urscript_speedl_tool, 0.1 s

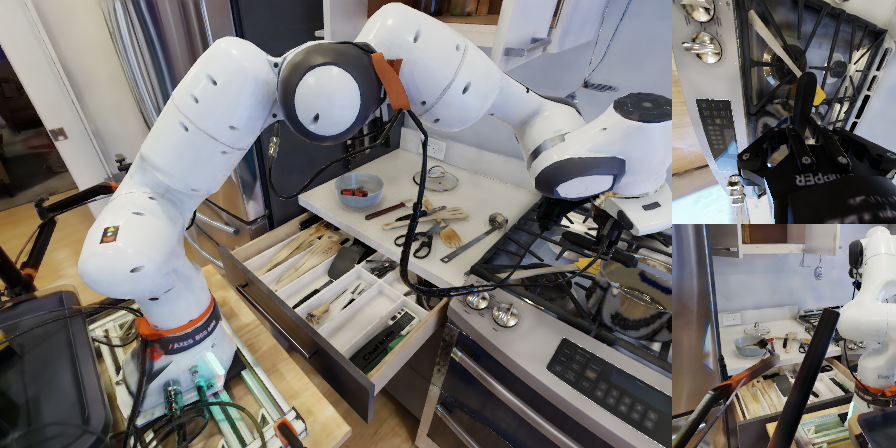R 535 442 512, 39 90 21, 60 -41 68, 27. Camera 639, -1 58 81, 100 2 0

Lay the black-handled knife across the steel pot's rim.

speedl(in_tool([-0.039, 0.043, 0.028, 0.03, -0.04, 0.07]), a=5)
rq_move(255)
